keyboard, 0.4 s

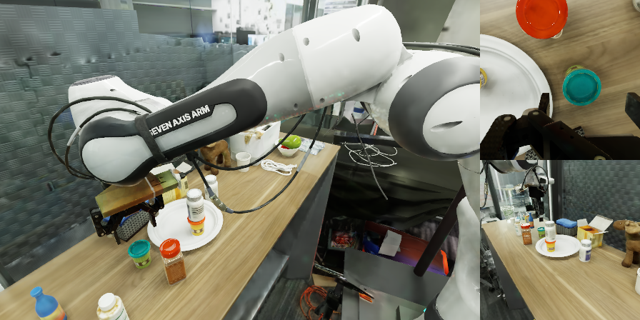R -239 419 399, -1 100 0, -76 -1 -65, 73. Camera 530, 0 49 87, 100 0 0

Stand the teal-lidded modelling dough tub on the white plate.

> f10
